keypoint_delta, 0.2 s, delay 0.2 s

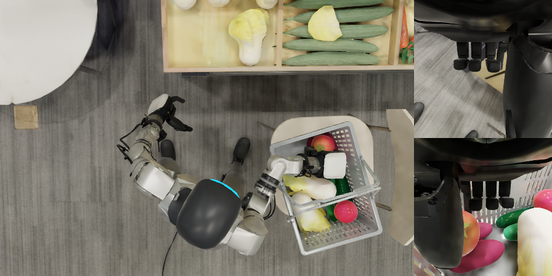R 364 1429 -138, 16 84 51, 99 -12 -11, 64, tips -59 67 184, -65 147 190, -53 90 120, -71 98 115, -89 105 108. L -115 1577 -19, 79 61 -7, 26 -43 -86, 107, tips -27 -42 191, -29 -165 198, -30 -90 129, -51 -94 125, -70 -101 123. Camera 1731, -2 100 -7, 100 2 0

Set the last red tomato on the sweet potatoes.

R504502499548494495458505505t500500500i500501500 L500500500500500500500500500
